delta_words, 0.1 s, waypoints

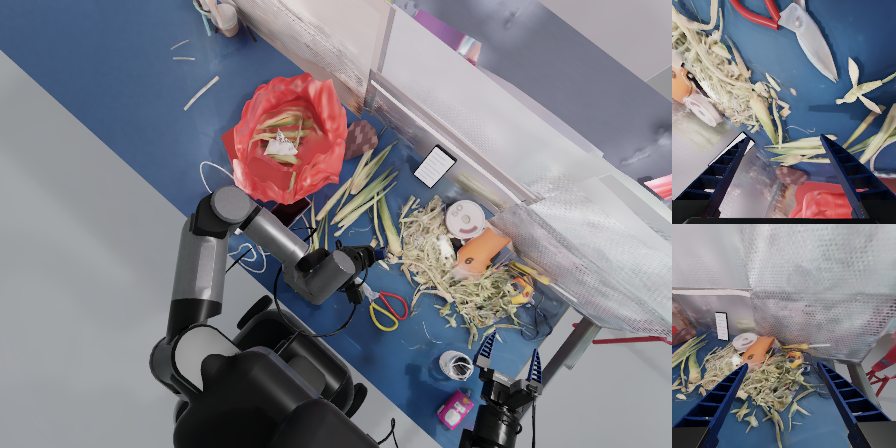R 444 1006 -156, 40 28 87, 90 2 -43, 102. L 89 1133 84, 37 88 29, -91 40 -8, 101. Camera 1230, 1 99 14, 100 -1 0

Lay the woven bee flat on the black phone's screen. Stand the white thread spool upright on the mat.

L left 25 down 23 near 35 tipaway 9 cw 24 tipleft 9 open 1
